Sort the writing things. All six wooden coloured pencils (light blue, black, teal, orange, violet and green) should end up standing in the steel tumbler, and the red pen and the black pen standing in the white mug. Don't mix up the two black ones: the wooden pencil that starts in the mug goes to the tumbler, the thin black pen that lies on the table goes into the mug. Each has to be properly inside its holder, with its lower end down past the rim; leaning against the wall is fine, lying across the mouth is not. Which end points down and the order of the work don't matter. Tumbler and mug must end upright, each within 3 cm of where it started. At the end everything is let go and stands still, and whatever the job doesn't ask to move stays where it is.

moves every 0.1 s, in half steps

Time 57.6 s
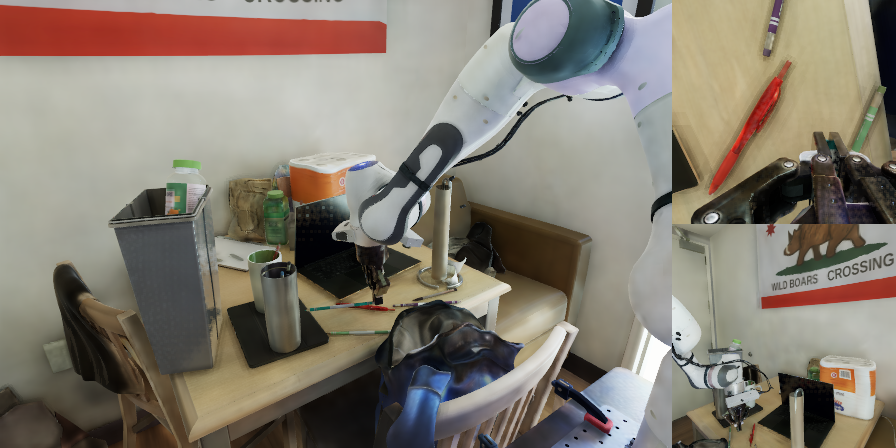C521 R522628455511599505528502404007e581493385

R507392488
R508432485
R506466486
R505492488494498500494
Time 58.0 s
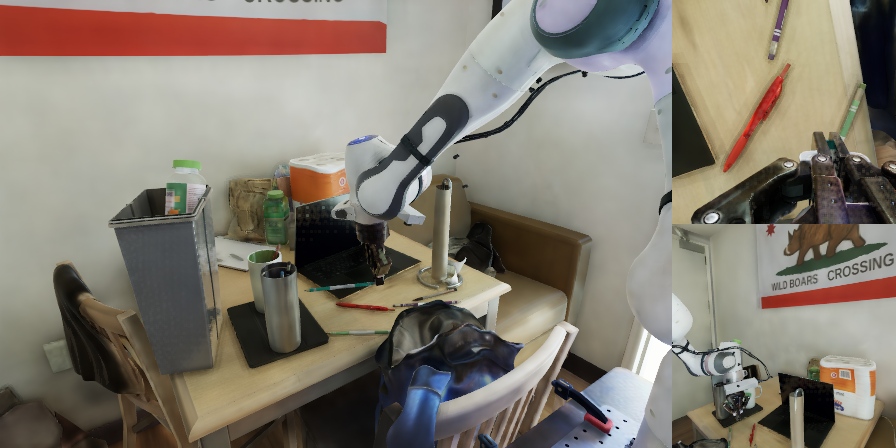C521 R523617455511599506529502404007e583487379

R503502489494498500494
R502504491494498500494
R501500496
R498500499
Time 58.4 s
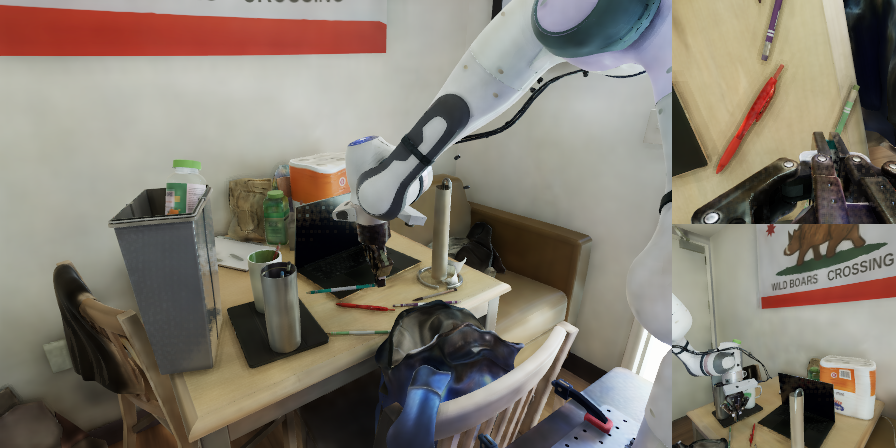C521 R523617454512599504529500404007e584486379

hold
R496500501
R495500504
R495500504
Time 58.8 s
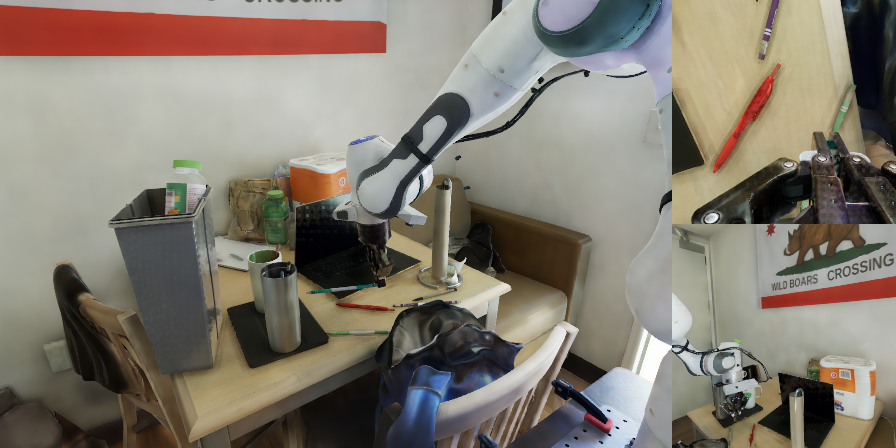C521 R523617453512599503530499404007e584486379

R495500506
R497502505
R497504503
R498504501
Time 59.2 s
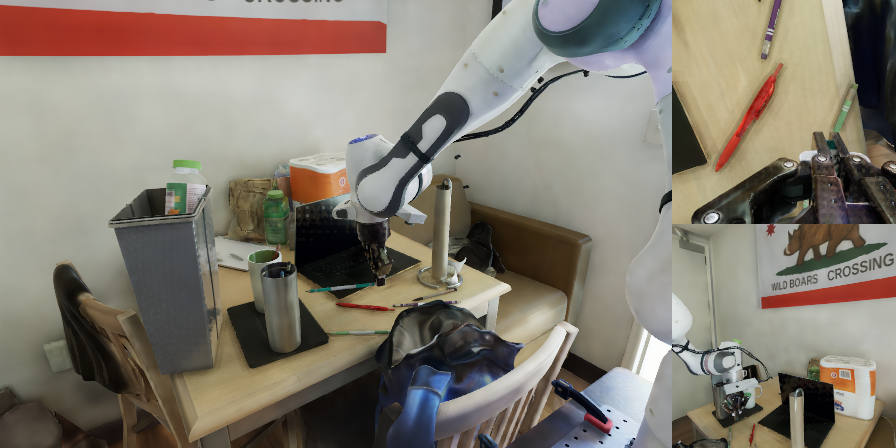C521 R523617454512599503530500404007e584487379

R498504501
hold
hold
hold
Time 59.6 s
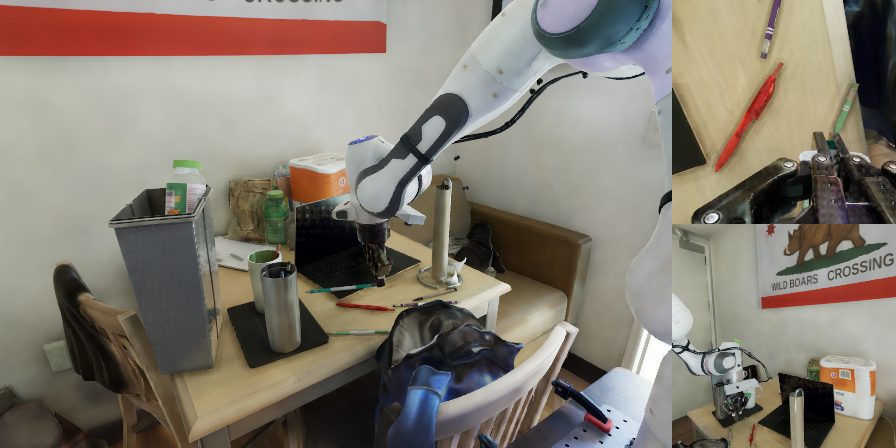C521 R523617454511599503529499404007e584487379

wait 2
R502482493507496496494
R502462487514492492494
R508430477524486482494
R514400464534482475494
R522380454541480469494
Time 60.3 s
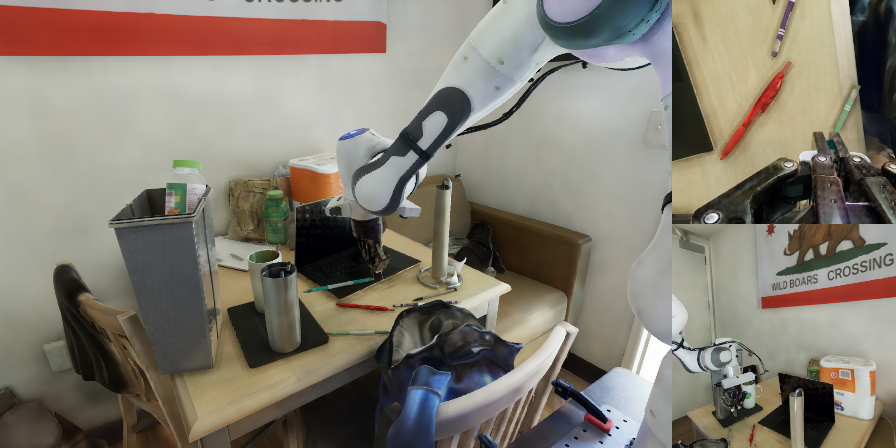C521 R521610453517598512537505407007e583483374

R527368446545480468494
R533366444546480467494
R536370445547478469494
R536374447547478469494
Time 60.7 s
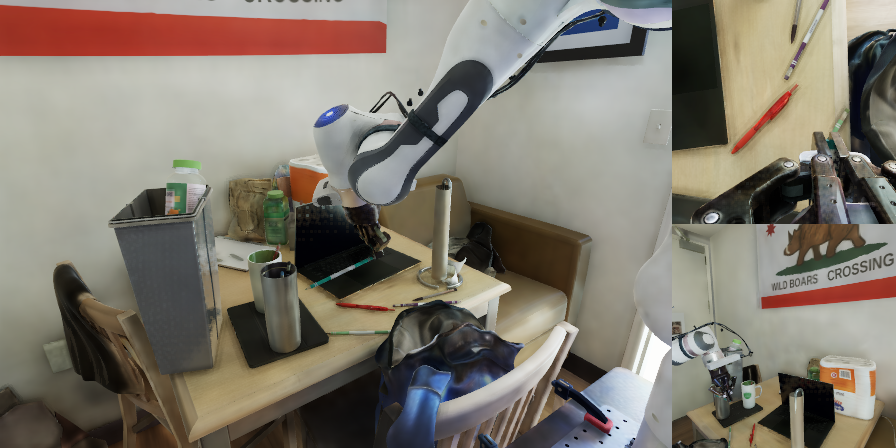C521 R521592447528590534550516415007e582475358

R534378448547478469494
R525384451548478471494
R517388453548478471494
R506394457546478472494
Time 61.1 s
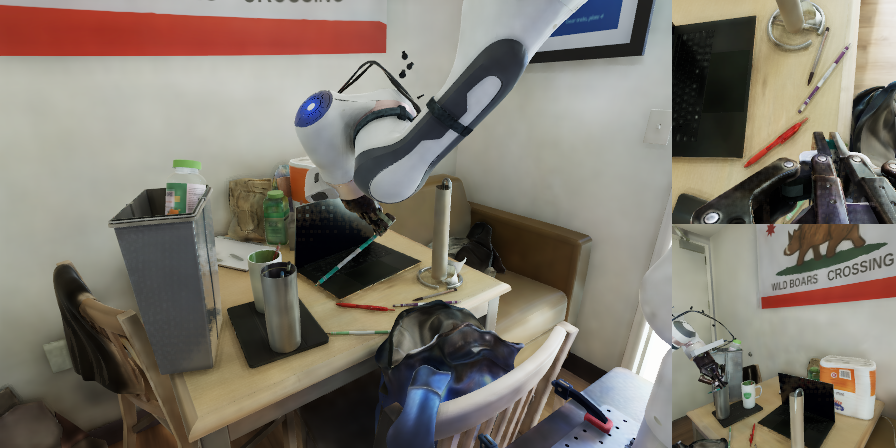C521 R522576441536576555563524426007e584470344

R499400461546478472494
R488408466546476473494
R478414469546476473494
R467422472546476473494
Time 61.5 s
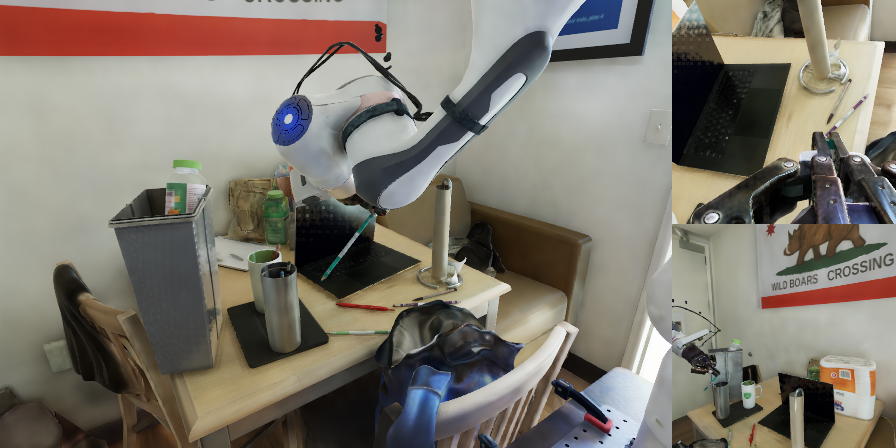C521 R518562436538557573575527440007e585468336

R457428475544476474494
R444436481544476474494
R435444484542474475494
R424456490541476477494
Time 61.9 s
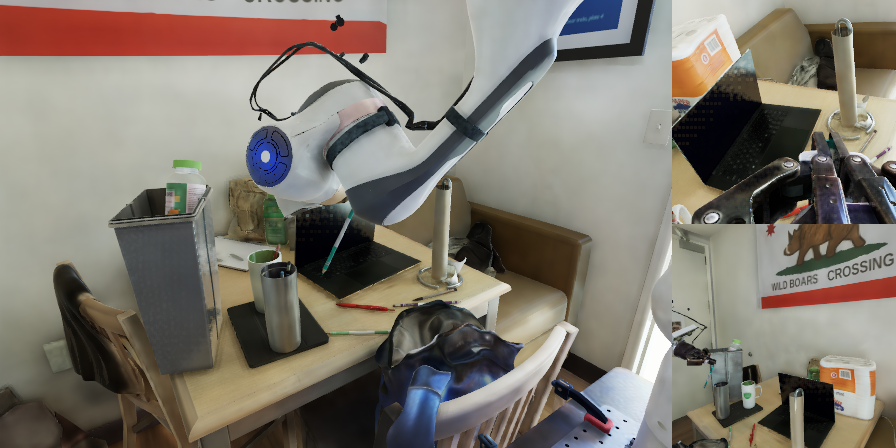C521 R511550433535534587586525455007e583469335

R412466493537476478494
R405474497536478481494
R398482502534478481494
R396488502532478482494
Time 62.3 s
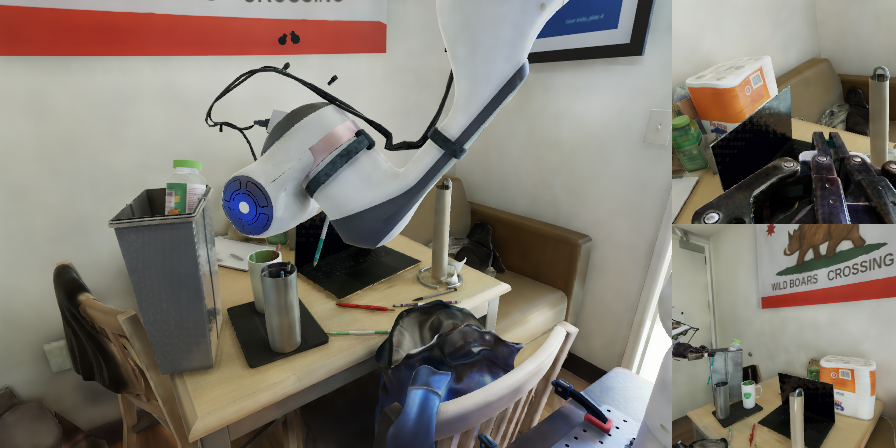C521 R499544431529513595593520469007e577471341

R394492503530478483494
R392492501530478481494
R392490501529478479494
R391490499529478479494
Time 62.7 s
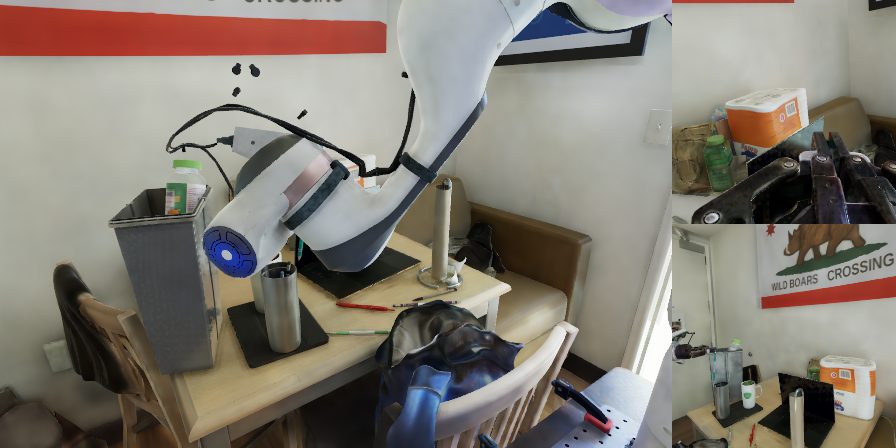C521 R485540431519495598597514482007e569476349

R391492499529478479494
R398512500529480479494
R404530500527480479494
R427558499519484486494e432556531
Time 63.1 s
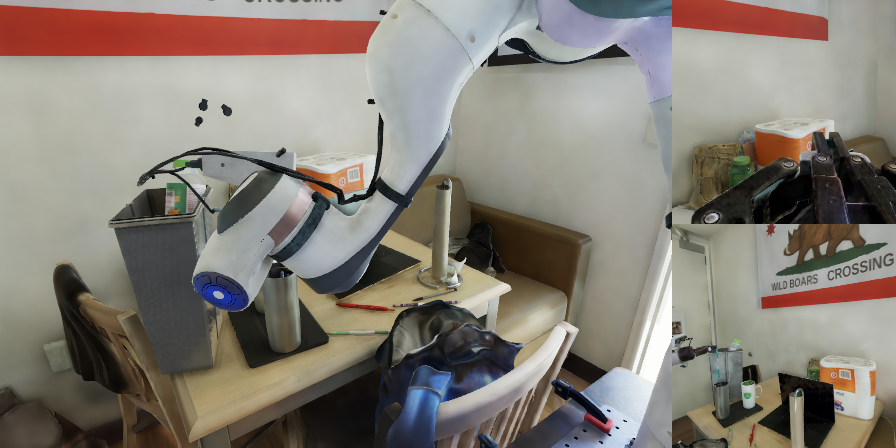C521 R473540431510480597599506491007e561482355

R446576500512488490494
R461586497507492496494
R472590496506492498494
R476594497505492503494
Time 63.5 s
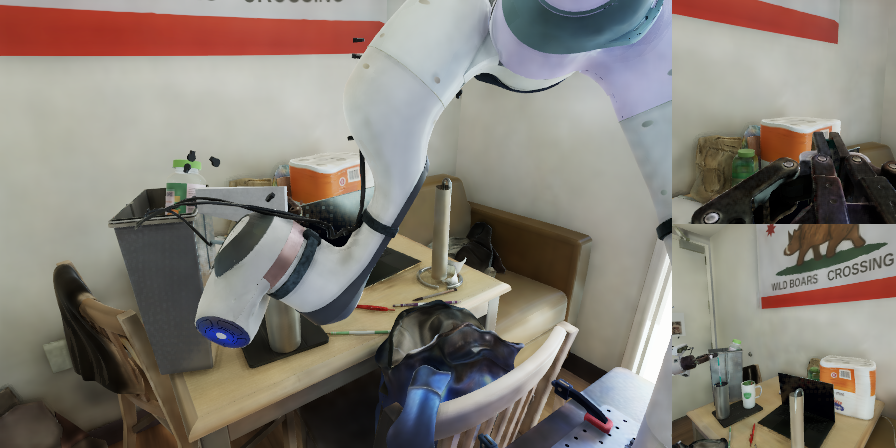C521 R469552432507477597600501493007e554489359

R479598498503492503494
R480600498504492505494
R480600496504492505494
R480600496504492505494
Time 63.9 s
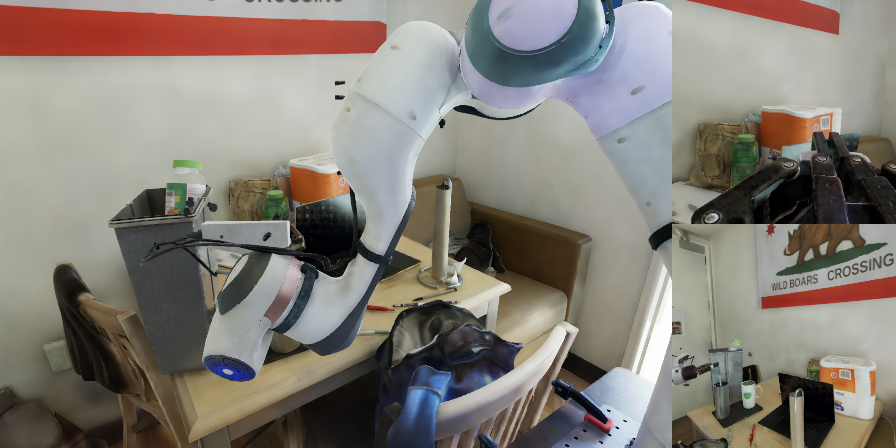C521 R469566432507477597600500493007e548497363

R480596496504492505494
R480574496504492505494e458550500
R480562496504492505494e463544496
R478552496504492505494
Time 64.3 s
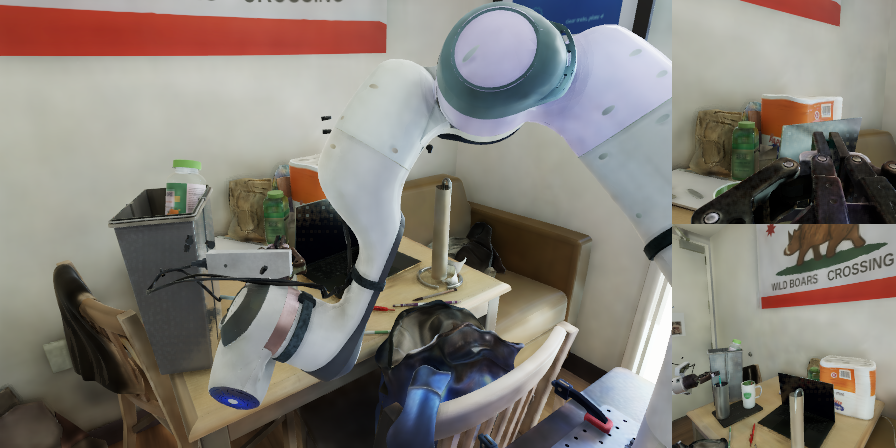C521 R469577432507476597600500493007e543504364

R479546494504492505494
R482542495504492505494
R484536494504492505494
R484532496504492505494
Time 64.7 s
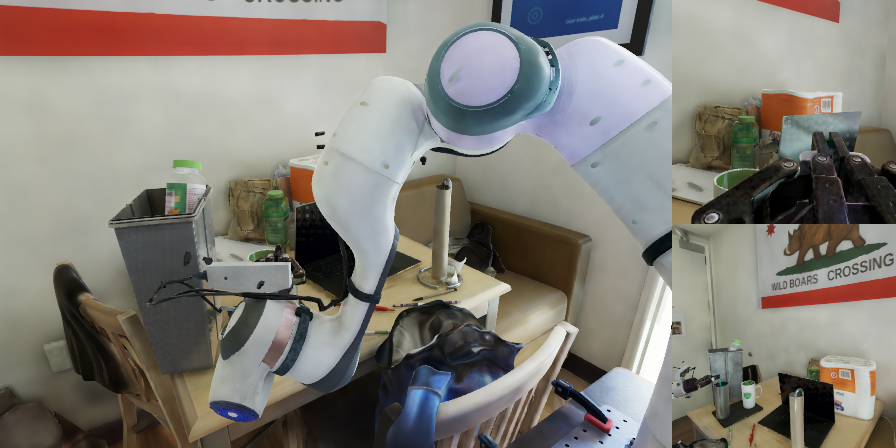C521 R469582432508476597600500492007e541508365

R484528494504492505494
R482528495502492506494
R482528495502490506494
R484524494504490505494
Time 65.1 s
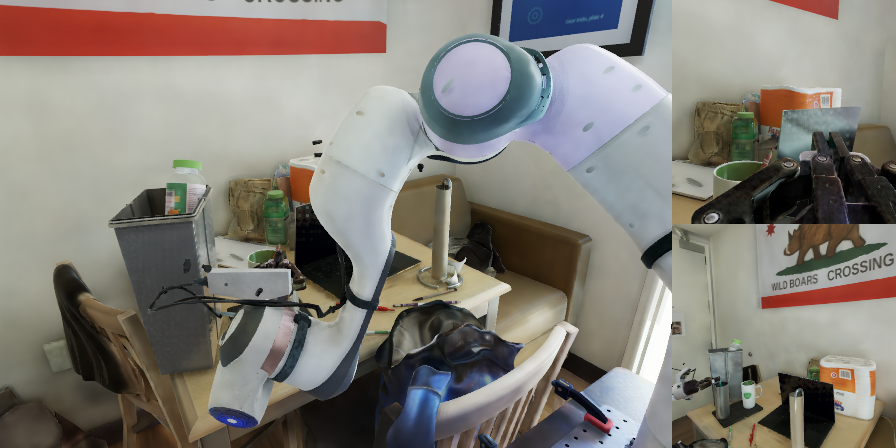C521 R469585432508477597600500492007e539510365

R484520494504490505518
R484516494504490505518
R484512494504490505517
R484508494504490505508
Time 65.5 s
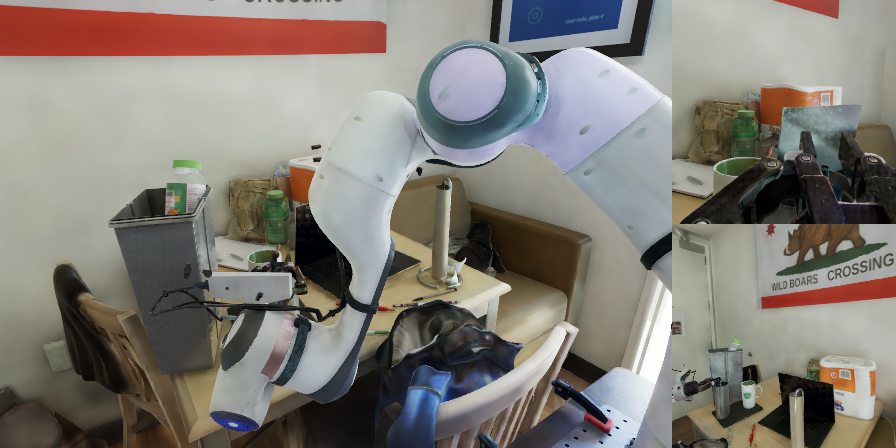C521 R469586432508476597600500492025e539511366

R484508494504490505500
R484508494503490503500
R486508494501492504500
R491508497
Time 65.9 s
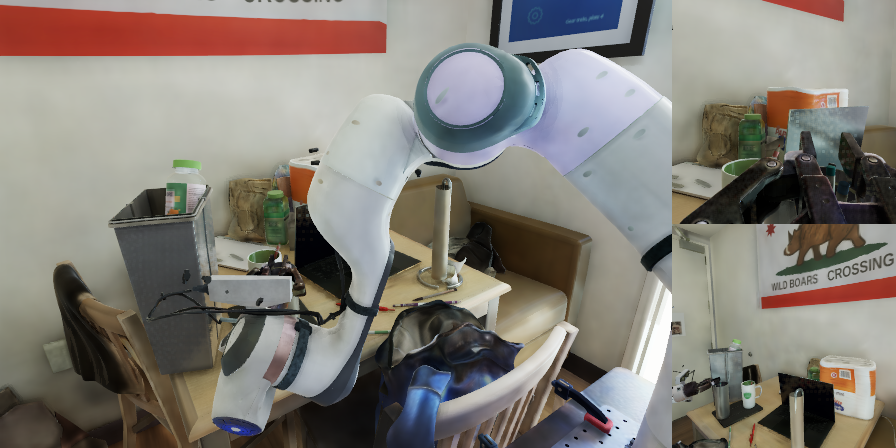C521 R467587431505475597600502495025e538512365

R496504499
R496502501
hold
hold
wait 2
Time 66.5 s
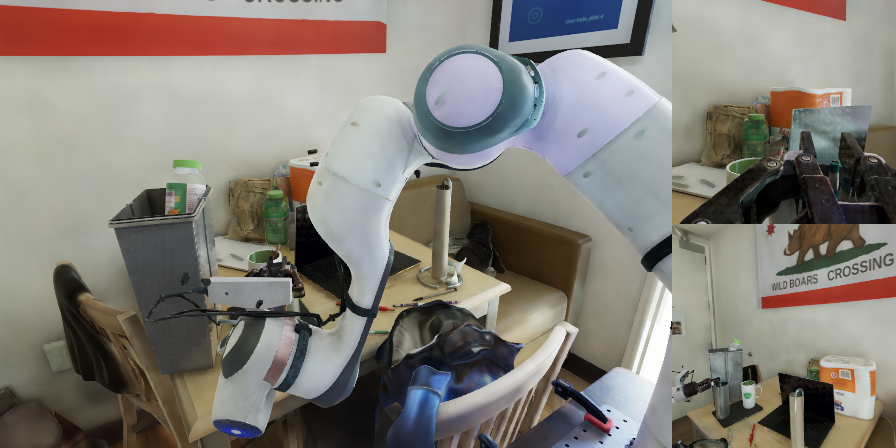C521 R467587431505475597600503496025e538512365

hold
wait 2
R503474503
R503448503
R502436520483496499500
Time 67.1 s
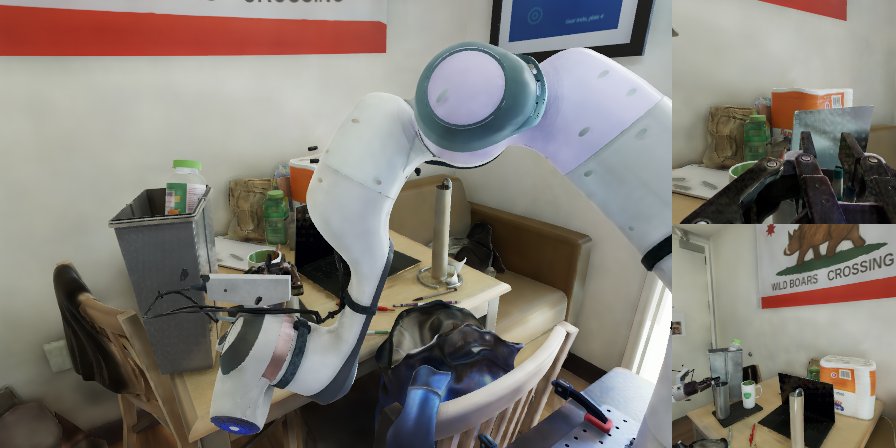C521 R465585432504475597600504497025e539510365

R504432534468490499500
R511450545454488499510
R523466547448486499510
R526486544448484499508
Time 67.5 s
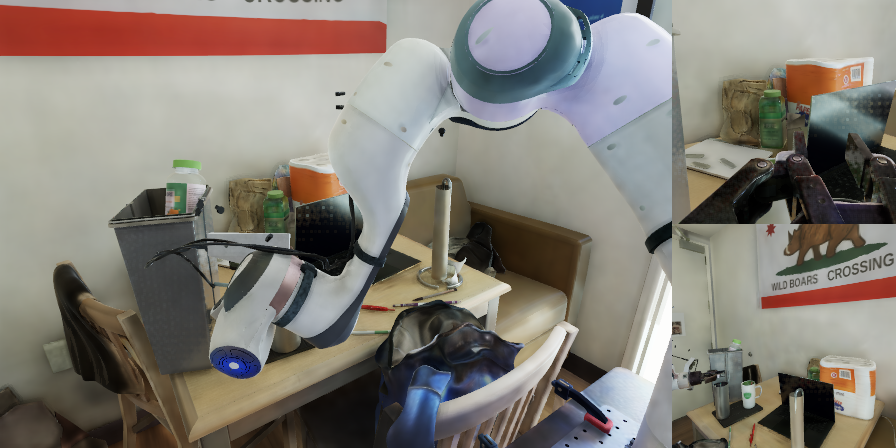C521 R463580440498496600600506503035e549498366

R527502540448484499500
R526514536448484499500
R523518535448484499500
R521518535448484499500
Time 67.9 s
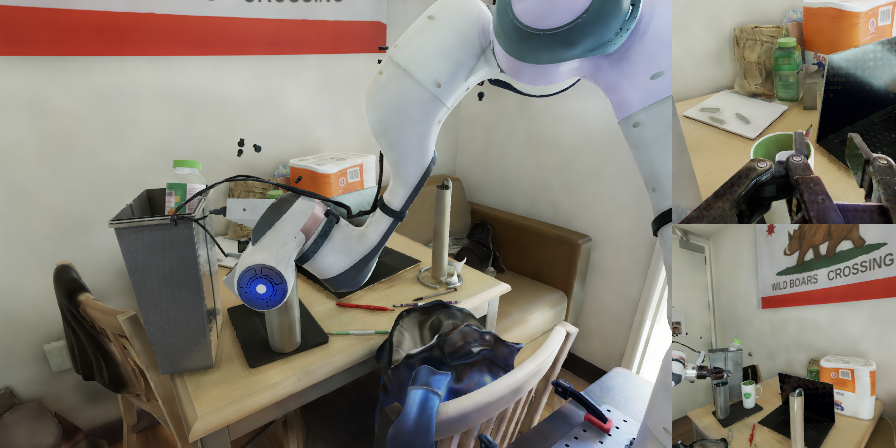C521 R463582448488523596599510510035e561490368

R519516536448484499500
R515514537448484499500
R510514539448484499500
R504514541448484501500
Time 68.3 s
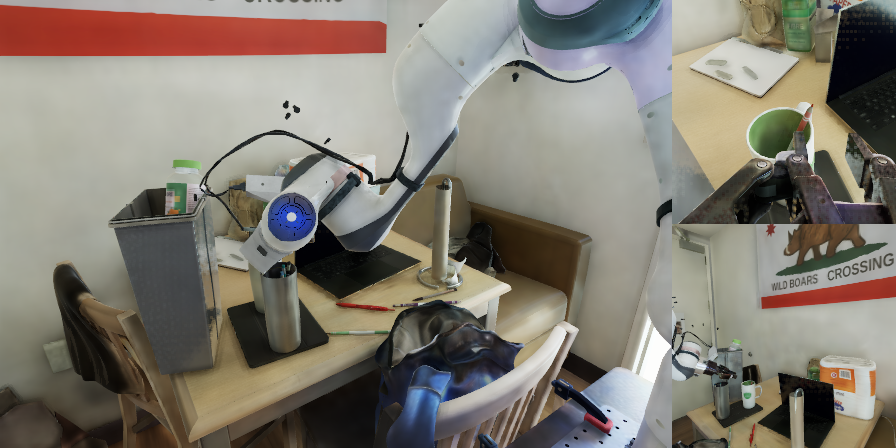C521 R465585455479548585598515515035e570486371

R500514542448484501500e534510538
R497516545448484501500e530520545
R493520546449484503500
R488524550447482504500
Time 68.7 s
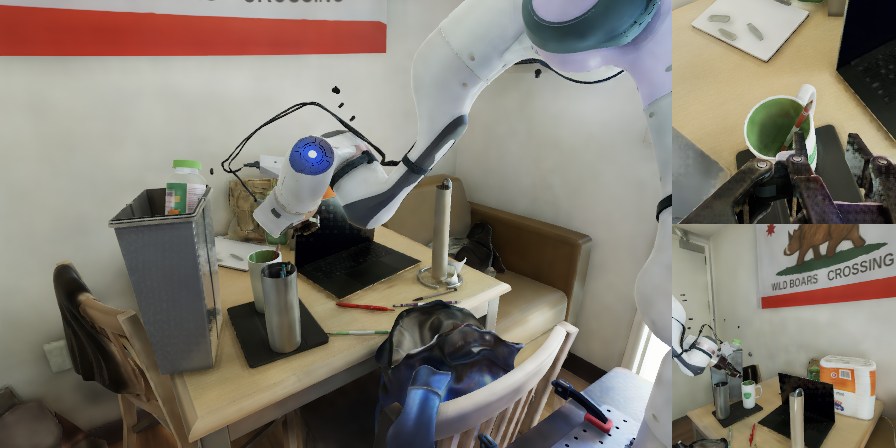C521 R466585462473568568596520518035e575488376

R486530550447480504500
R484530551445480504500
R482530545447480505500
R482524530460484506500
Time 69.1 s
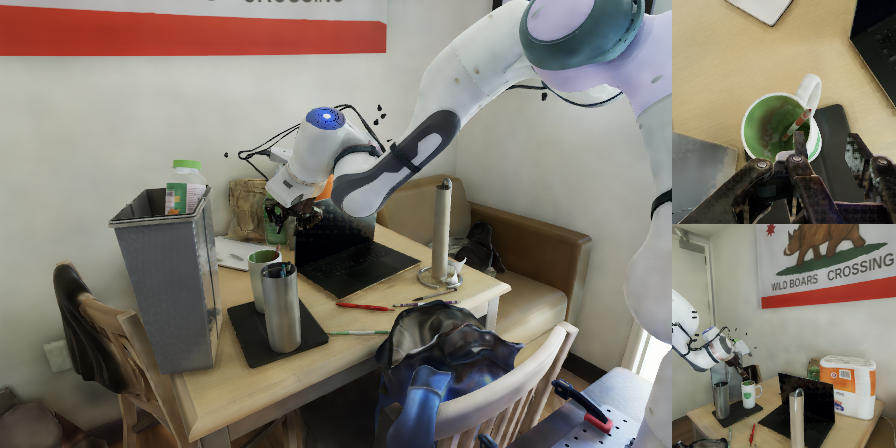C521 R466587470467582547594527520035e581494386

R485522526464486505500
R487522519467488502500
R487516512466488500500
R489512512470490499500
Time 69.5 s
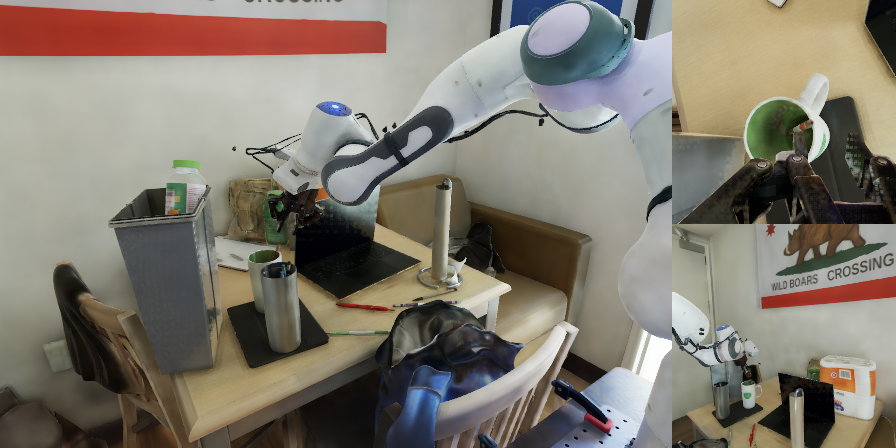C521 R465589474462586533592532520035e585502393

R491510511470490499500
R492506509470490499500
R493504506470488499500
R495502504475490499500
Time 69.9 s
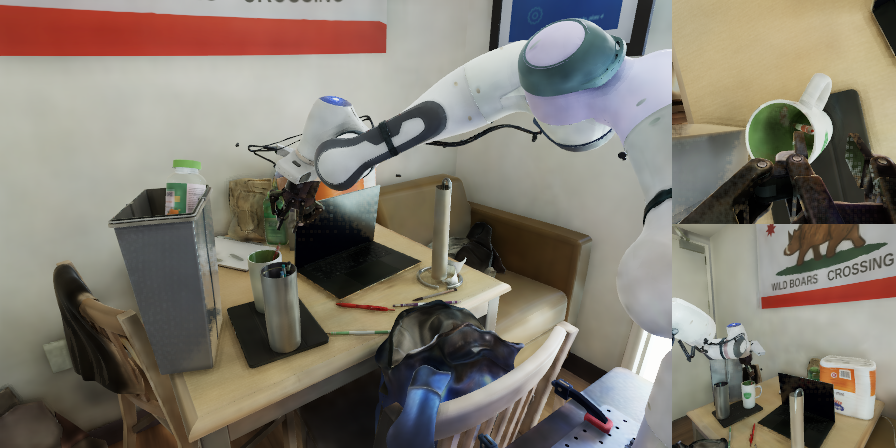C521 R465588477461589523592535520035e586507397

R495504497481492499500
R496506493485494500500
R496506487489494499500
R499506484491494497500
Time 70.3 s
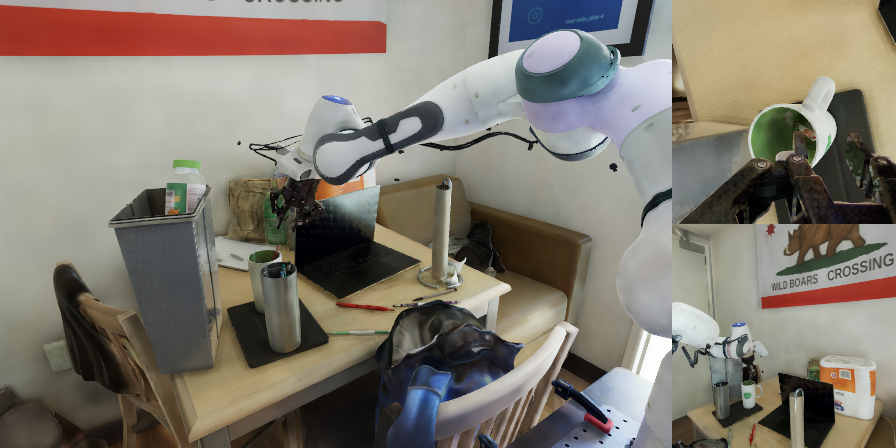C521 R464589479460589520591537519035e585510399

R501504483491494497500
R502502485491496497500
R502500487493496498500
R502502493
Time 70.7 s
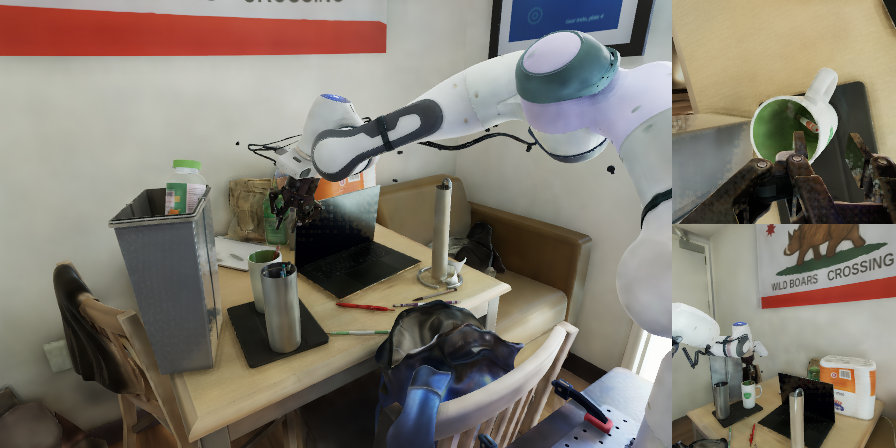C521 R464589477461590516591536520035e585511399

R503502495
R501504498
hold
hold
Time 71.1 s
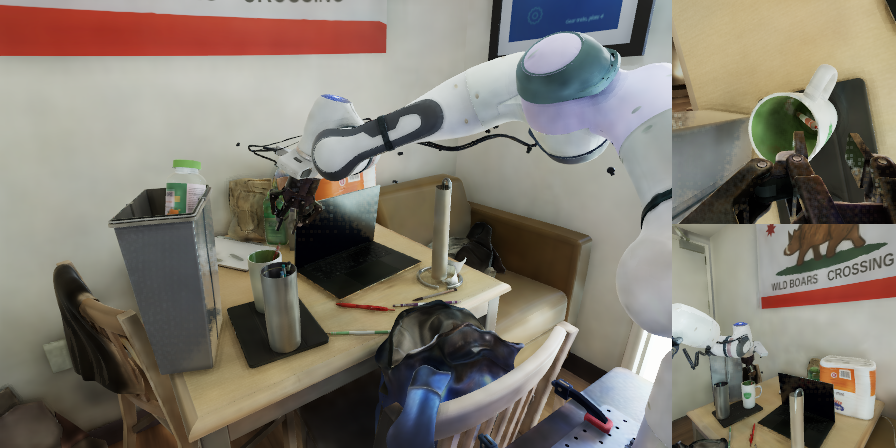C521 R464589476461591515591536520035e586511399

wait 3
R492516500504502501500
R481536499506504500500
R475552499507504502500
R468562503509506502500
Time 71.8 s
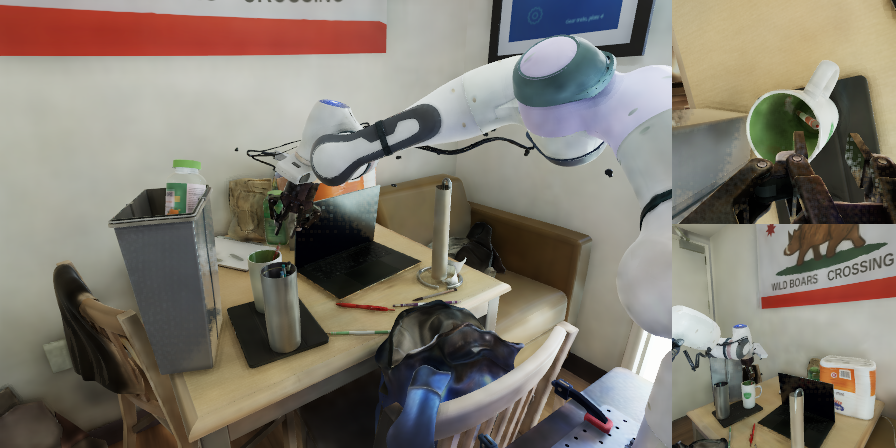C521 R463593475461591515591536521035e585513400

R468558505509506503500
R470550511509506503500
R475538514509506503500
R478528517507506502500
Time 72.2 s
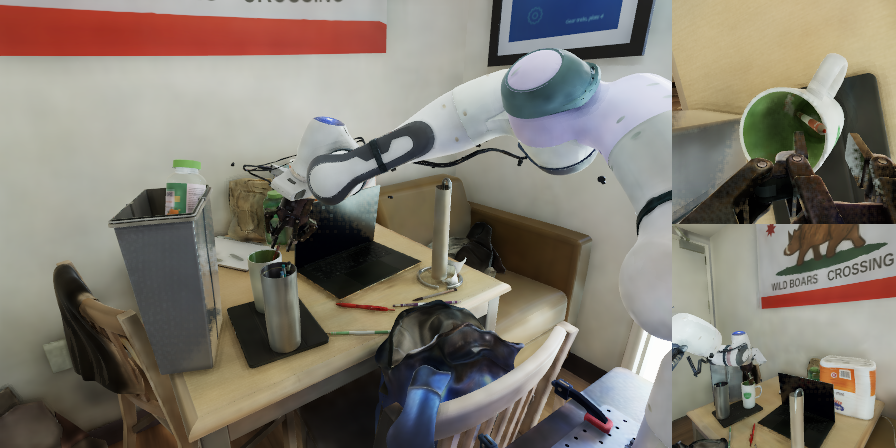C521 R460601474461591515591536521035e582516401

R482518516507506502500
R484508517507506502500
R486504517509506502500
R490502516509506502500
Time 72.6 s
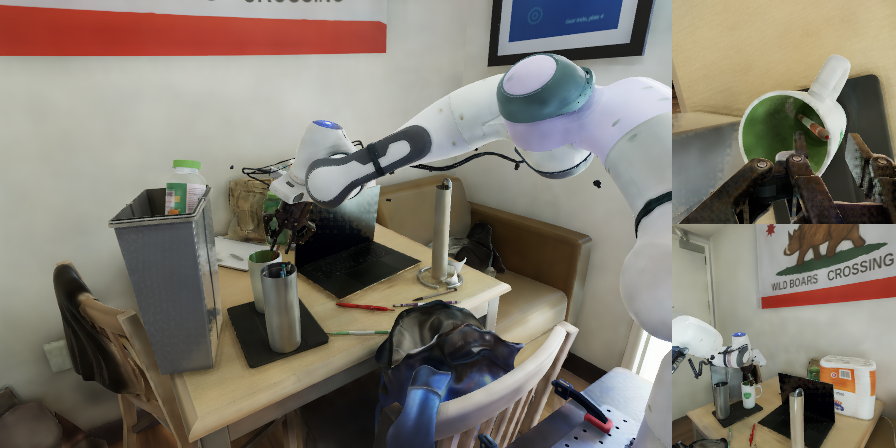C521 R459602475461591515591536520035e581518401

R489502514507504502500
R491502511507504502500
R490502509507504502466
R493504506504504501466
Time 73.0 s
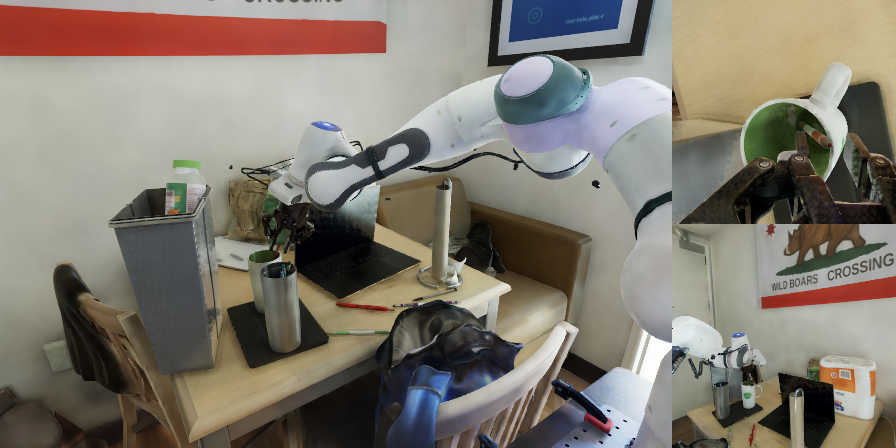C521 R458603476460590519591536520027e580518401

R497502503502502501468
R499500502500500500478
R501498502500500500488
R502500499500500500493
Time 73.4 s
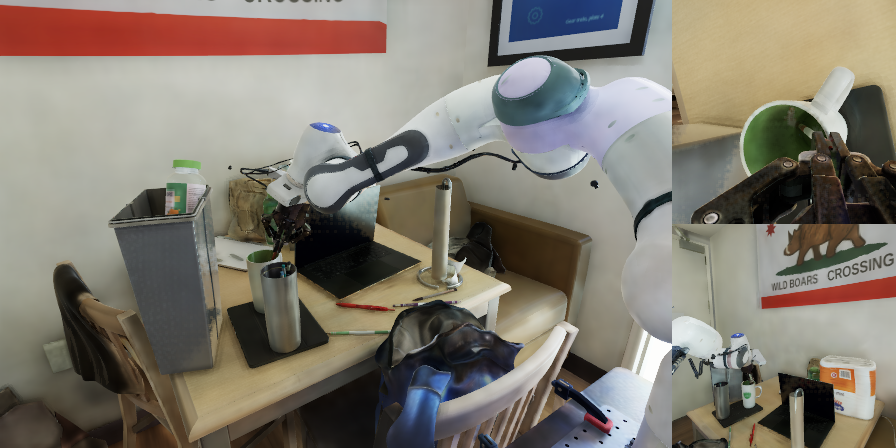C521 R458603477460590520591536519007e579518401

R507486502500500500493
R513474502500500500493
R523438508
R536404508
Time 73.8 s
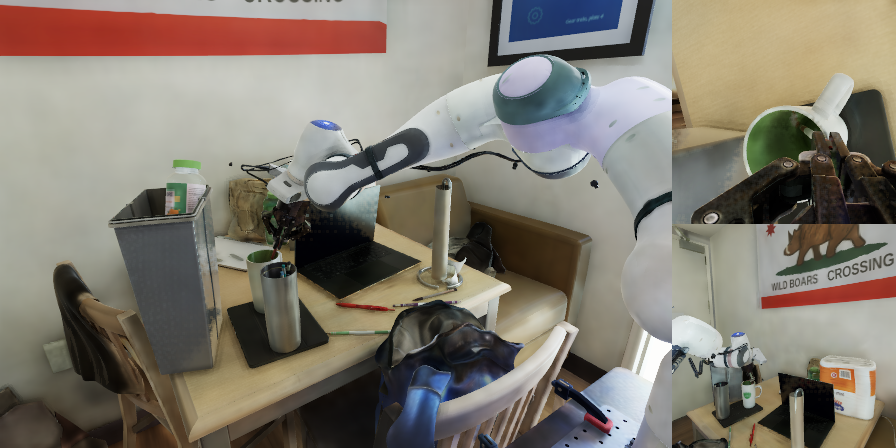C521 R458599478459589521591537519007e580517400

R545370503499498496493
R551352495499496490493
R543344477501496481493
R533346463503494474493e497406442
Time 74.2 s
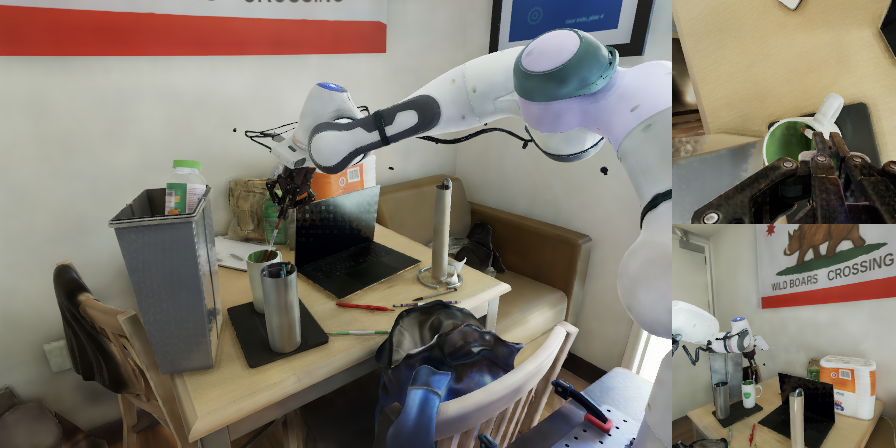C521 R462579481461589523592536518007e583509397

R519350451505494469493
R506354444506494465493
R500376446507496467493
R500396452503496470493
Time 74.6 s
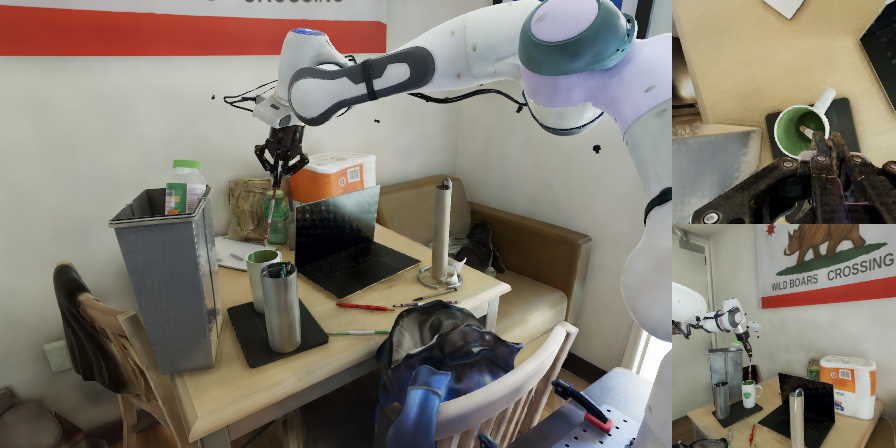C521 R461557475472592528595522521007e579500390

R507440469500498479493
R514474483498498486493
R519500492495498491493
R522510496493498492493
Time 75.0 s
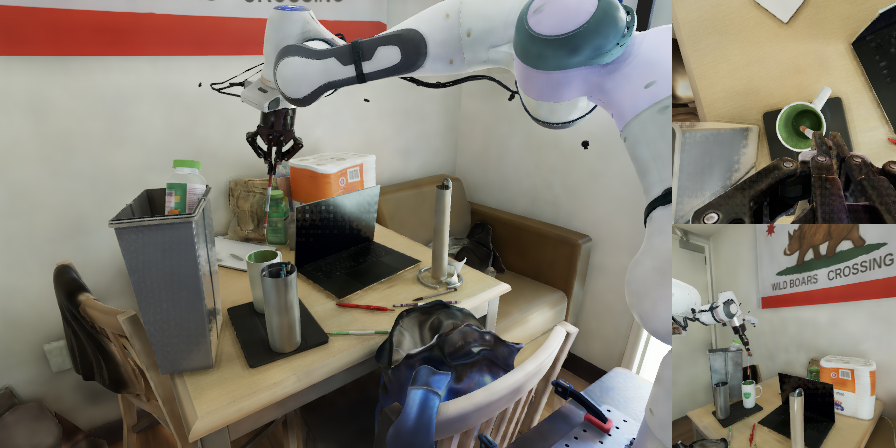C521 R460551474477592530596517521007e575498387

R519510492494498493493
R515506487494496493493
R509502487494496495493
R507500489497496497493
